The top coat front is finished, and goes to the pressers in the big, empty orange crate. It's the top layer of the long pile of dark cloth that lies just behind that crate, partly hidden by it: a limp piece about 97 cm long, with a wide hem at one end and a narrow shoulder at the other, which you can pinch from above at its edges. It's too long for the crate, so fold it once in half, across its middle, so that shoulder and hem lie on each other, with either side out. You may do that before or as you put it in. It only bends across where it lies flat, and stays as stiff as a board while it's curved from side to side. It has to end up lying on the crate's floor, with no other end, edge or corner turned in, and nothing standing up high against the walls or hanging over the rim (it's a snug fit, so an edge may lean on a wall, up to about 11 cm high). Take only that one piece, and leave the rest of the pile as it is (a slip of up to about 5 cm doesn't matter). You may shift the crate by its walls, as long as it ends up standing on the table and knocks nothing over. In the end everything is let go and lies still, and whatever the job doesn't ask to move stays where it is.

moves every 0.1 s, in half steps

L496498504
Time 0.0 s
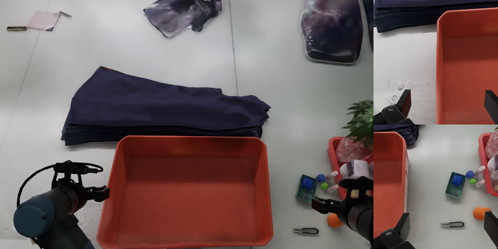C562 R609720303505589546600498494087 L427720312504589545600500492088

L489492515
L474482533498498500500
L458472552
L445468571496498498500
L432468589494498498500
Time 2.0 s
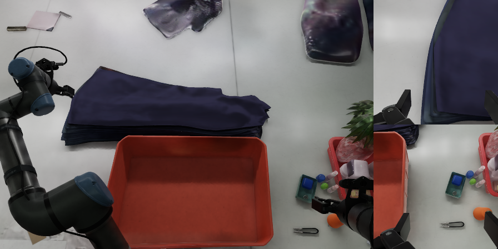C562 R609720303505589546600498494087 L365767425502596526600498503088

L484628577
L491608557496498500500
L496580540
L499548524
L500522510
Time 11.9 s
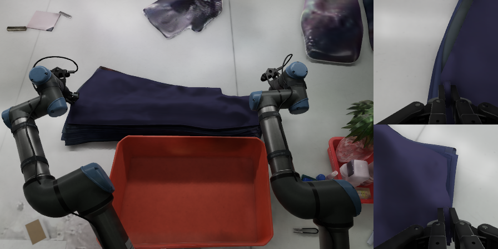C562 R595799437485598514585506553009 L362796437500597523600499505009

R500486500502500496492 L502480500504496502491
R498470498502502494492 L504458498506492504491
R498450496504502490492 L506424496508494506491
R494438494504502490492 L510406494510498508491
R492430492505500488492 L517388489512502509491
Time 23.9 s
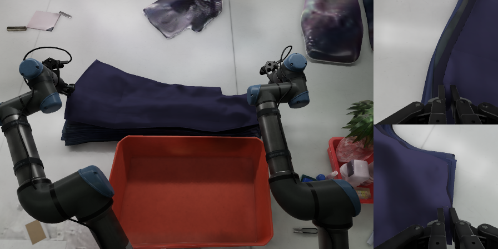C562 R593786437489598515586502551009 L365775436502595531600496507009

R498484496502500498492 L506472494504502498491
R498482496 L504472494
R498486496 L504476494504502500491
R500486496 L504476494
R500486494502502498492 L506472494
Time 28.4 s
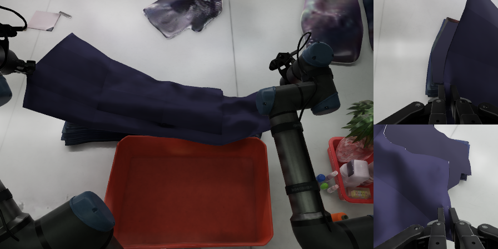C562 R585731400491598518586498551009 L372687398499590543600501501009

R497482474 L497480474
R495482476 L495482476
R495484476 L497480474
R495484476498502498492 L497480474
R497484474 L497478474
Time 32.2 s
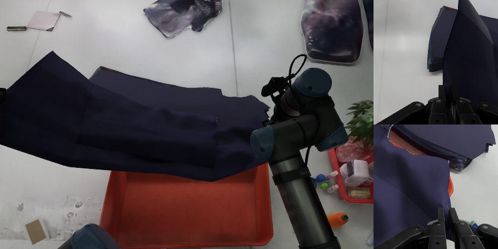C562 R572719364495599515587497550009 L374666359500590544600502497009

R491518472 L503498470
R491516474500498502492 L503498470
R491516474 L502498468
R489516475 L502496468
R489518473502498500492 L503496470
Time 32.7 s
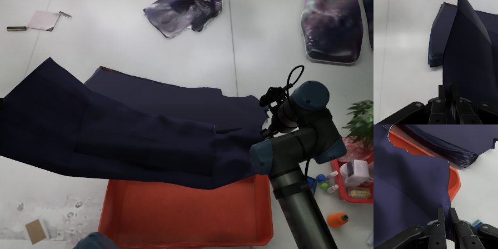C562 R571723358494599515586498550009 L374666352499590544600503497009

R491518474 L503498470500502502491
R491520474 L503498472
R491522478 L503498472
R489522479502500502492 L503498474
R491522478 L503498474
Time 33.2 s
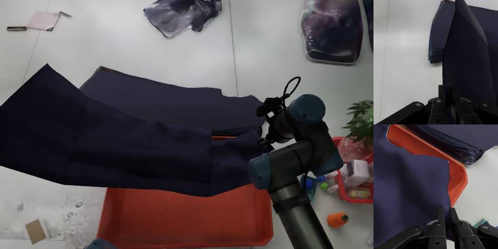C562 R569728353493598517586497551009 L374666346498590544600504496009

R489522479 L505498474
R489524479 L505498474
R489524479500498500492 L505500472
R491522478 L503500474
R491524480502498500492 L503500476
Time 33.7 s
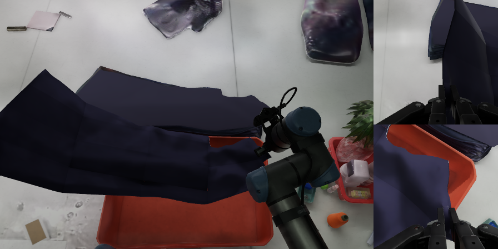C562 R567733348493598517586497551009 L375666340498590544600504496009

R491526482 L505500480
R491528484 L505500480
R491528484500498502492 L507500480500502502491
R491528484 L505500480
R491528484 L507500480
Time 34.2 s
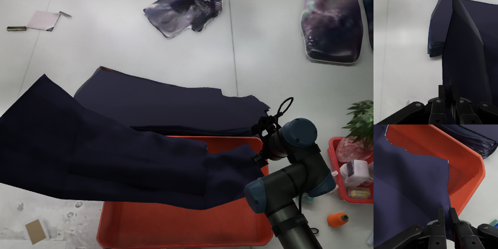C562 R565739344492598518585497552009 L376666335498590544600504496009

R491528484502498500492 L505500480
R491528484 L507500482
R491528486 L505502484
R491528488 L505502484
R491530488 L507502484
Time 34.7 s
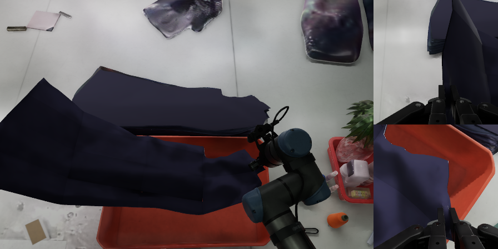C562 R564745341492598519585497552009 L376667331498590544600504496009

R491530488502500502492 L507502486
R491530488 L507502486
R493530488 L507502486
R491530488 L507502486500500502491
R493530488500498500492 L507502486
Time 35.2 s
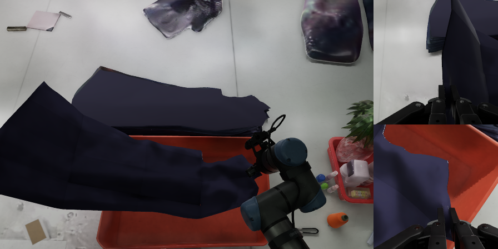C562 R562752338491598520585497552009 L378667328498590544600505496009

R492532490 L507502486
R494532492 L507502488
R492532494502498500492 L510504490
R494532494 L510504490
R492534492 L510504490500502500491
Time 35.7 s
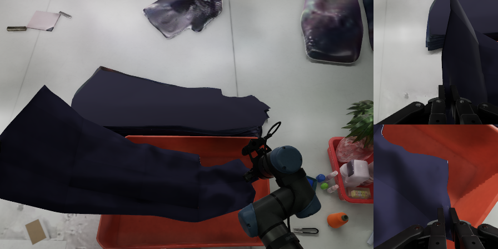C562 R561759336491597521585497553009 L379668325497590544600505496009

R494532492 L510502490
R492532492500498502492 L510502490
R494532494 L510502490
R492534494 L510504492498500502491
R494534494502500500492 L512506491
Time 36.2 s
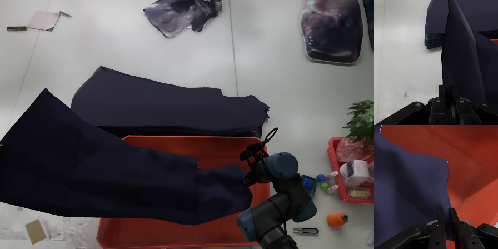C562 R559766335490597521584497554009 L381669323497590543600506495009

R492534494 L512508491
R494534496 L512506491
R494534496 L512506493
R494534496500498500492 L512506493
R492534494 L512506493
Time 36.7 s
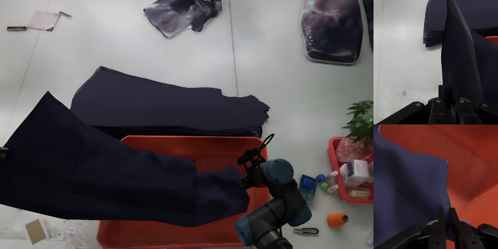C562 R558774334489597522584497554009 L384671321497590543600506495009

R492534494 L512506491
R494534496500498500492 L512506493
R496534498 L514508495
R496534498502498500492 L514508497
R494536496 L514508497500502502491
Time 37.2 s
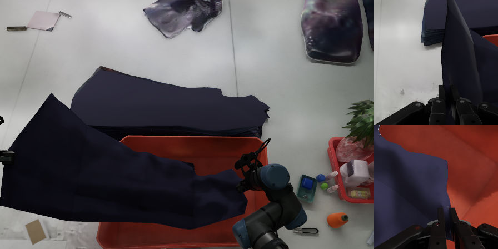C562 R557781333489597523583496555009 L386673320497590543600506495009

R494534498 L514506495
R494534498 L514508495
R496534498500500502492 L514508495
R496536496 L514508497
R494536498 L516508497
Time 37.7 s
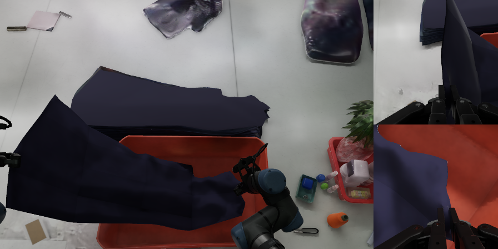C562 R556789333488596524583497555009 L389675319497590543600507494009

R494534498500498500492 L516508497
R494534498 L516510497
R496534498 L516510497
R496536498502498500492 L516510497
R496536498 L516510499
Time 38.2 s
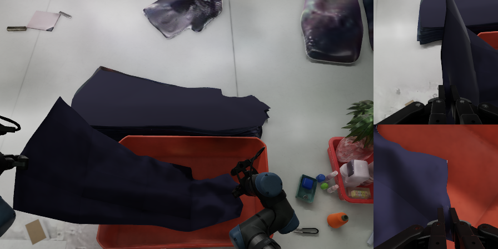C562 R555796333488596525583496556009 L392677319497590543600507494009

R496534498 L516510499
R496532500 L516510499500500502491
R498522498 L510506498
R498522498 L510506500
R496522498 L512506499
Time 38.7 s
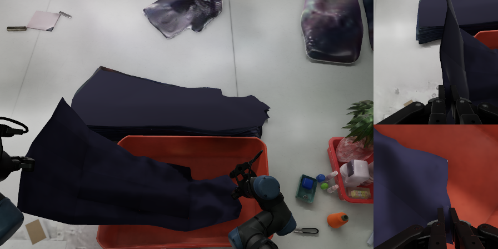C562 R555802333488596525583496556009 L395679318496590543600507494009

R496526500500498502492 L514508499
R496524498 L512506499
R498522498 L510506500
R498520498 L510506500
R498518498 L510506500
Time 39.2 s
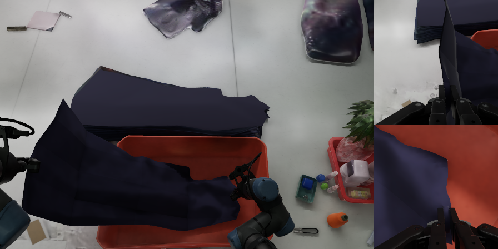C562 R554806333486596525582497556009 L397681318496590543600507494009

R498516498 L510504500
R498516498 L508504500
R498514498 L508504500
R498514498502500500492 L506504500
R498512498 L506502500500502502491
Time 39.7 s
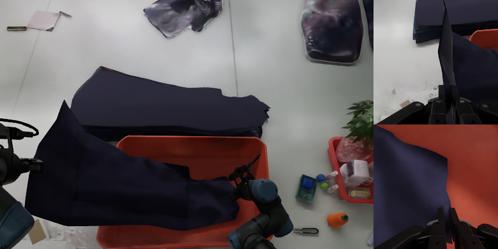C562 R554809333486596526582496556009 L399682318496590543600508494009

R498512498 L506502500
R498510498 L506502500
R498510498 L506502500
R498508498 L504502500
R498508498 L504502500
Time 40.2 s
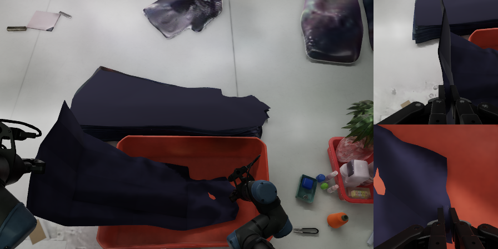C562 R554810333486595527583496556009 L399682318496590543599508493009

R498508498 L504502500
R498510498 L504502500
R498510498 L504502500
R498510498 L504502500
R500510498 L506502500
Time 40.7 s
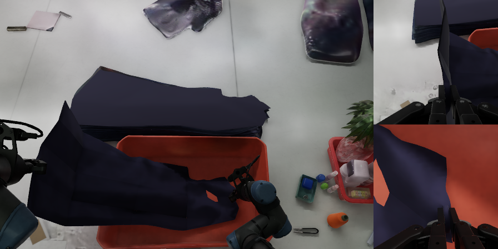C562 R554811333486595527582496556009 L400683318496590543599508493009

R500510498 L506502500
R500510496 L504502500
R500510496 L504502500
R500508496
R500506498
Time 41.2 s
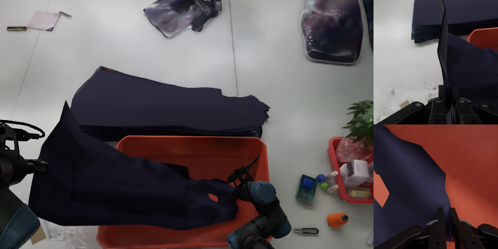C562 R554812333486595527583496556009 L401683318496590543599508493009

R498504498
R498504498
R500504498
R500504498
R500504498
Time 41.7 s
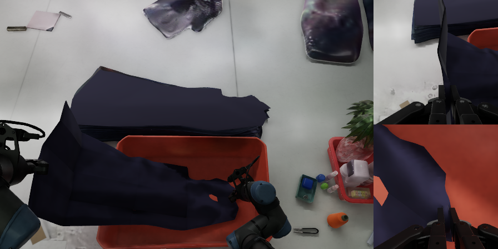C562 R554812333486595527583496556009 L401683318495590543599508493009

R498504498
R498504498
R500500498498498500526
R500498498500498500526
R500488498500498500526
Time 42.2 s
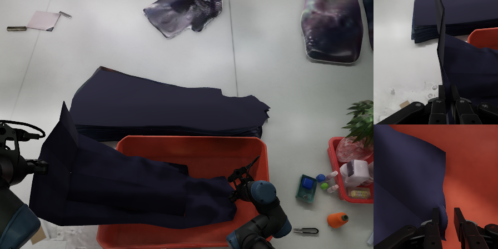C562 R554812333486595527582496557027 L401683318495590543599508493009

R498480498500500500514
R490452496
R482426495
R446418493494508508500
R415430490489516517500
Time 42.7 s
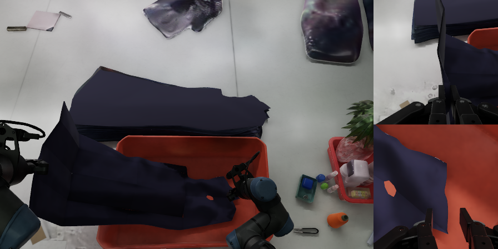C562 R548799332485596525584499554035 L401683318495590543599508493009

R393440487485520523489
R395438487485520523489
R395438487485520523478
R395438489483522521488
R395438487485520521477
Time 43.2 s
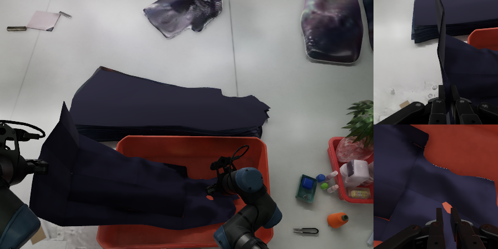C562 R524785329471594517590521538011 L401683318495590543599508493009

R397438487485520521488
R397440485485520523489
R395438487483522523500
R395440487483522523500
R395440487483522521500
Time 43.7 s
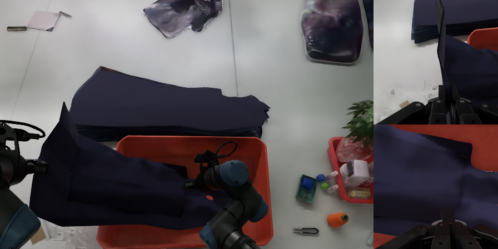C562 R501770326457590512590540518000 L401683318495590543599508493009

R395440487485520521500
R395438487485520523500
R395440489485520523500
R395440489485522523500
R432462491491512512500
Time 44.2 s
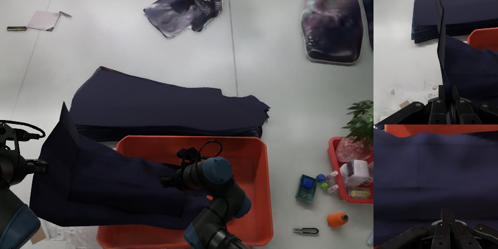C562 R478756324444582511583556499000 L401683318495590543599508493009

R472484495494504506500
hold
hold
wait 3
R498504500
R496504500
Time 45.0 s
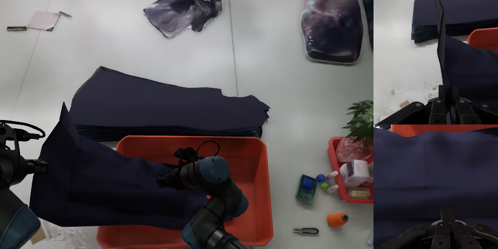C562 R476756324443582510582557497000 L401683318495590543599508493009

R496504500
R496504500
R496504500
R496506500
R496506500
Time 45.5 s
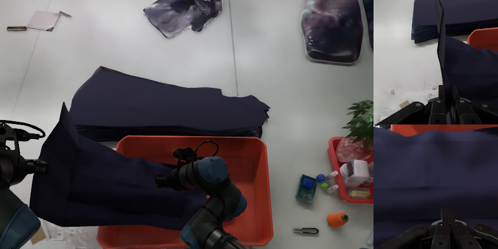C562 R475757324443582510582558497000 L401683318495590543599508493009

R496506500
R496506500
R498506500
R498506500
R498506500
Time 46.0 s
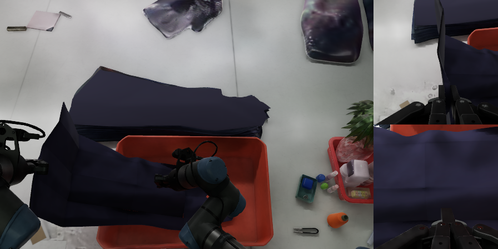C562 R474757324443582510582558497000 L401683318495590543599508493009

R496506500
R496506500
R496506500
R498506500
R498506500
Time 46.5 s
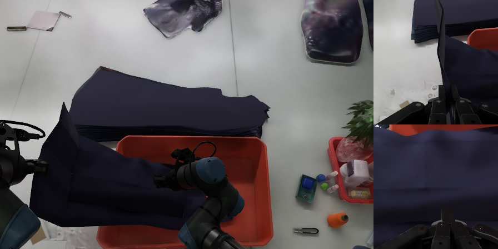C562 R473759324443582510582558497000 L401683318495590543599508493009

R498506500
R496506500
R496506502
R496506502502502500500
R498504502
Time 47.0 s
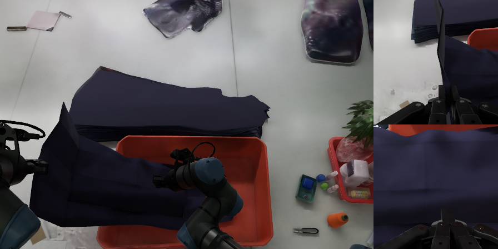C562 R473760325443582510582557497000 L401683318495590543599508493009

R498504500
R498504500
R496504500
R496506500
R496506500
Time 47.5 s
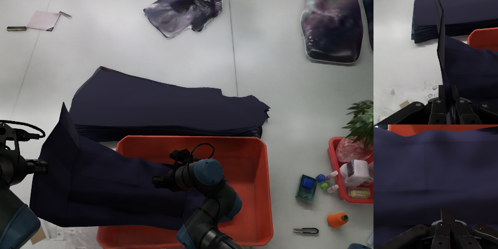C562 R472761325443581511582558497000 L401683318495590543599508493009

R496506500
R498506500
R498504500
R498506500
R496506500
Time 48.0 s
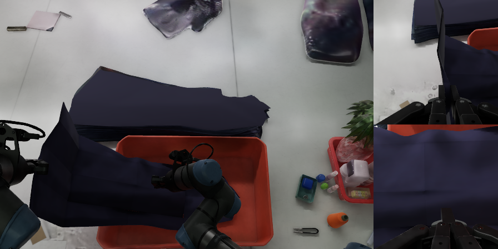C562 R471761325443581511582558497000 L401683318495590543599508493009

R496506500
R496506500
R498504500
R498506500
R498506502
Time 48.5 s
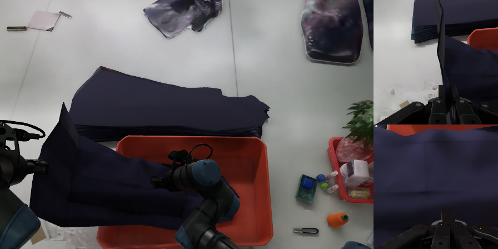C562 R470762325443581511582558497000 L401683318495590543599508493009

R496506502
R496506500
R496504500
R498504500
R498504500
